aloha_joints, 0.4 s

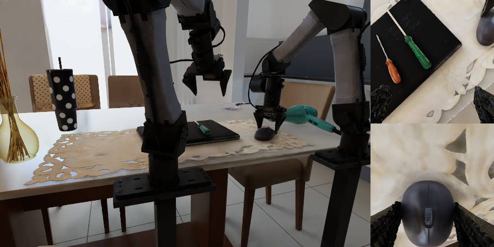R joints 12 103 60 -54 -11 65, 261 -186 28, -15 16 -98, -82 -57 3, 60. L joints -40 71 61 -50 0 -1, 234 72 184, 37 -32 -87, -65 -76 1, 93. Camera -423 351 268, 92 -28 -26, -29 -96 0
[-0.707, 1.243, 1.065, -0.874, 0.000, -0.012, 0.99, 0.201, 1.795, 1.054, -0.940, -0.186, 1.142, 0.64]

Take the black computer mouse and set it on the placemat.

[-0.707, 1.243, 1.066, -0.874, 0.000, -0.012, 1.00, 0.198, 1.786, 1.056, -0.938, -0.189, 1.138, 0.99]
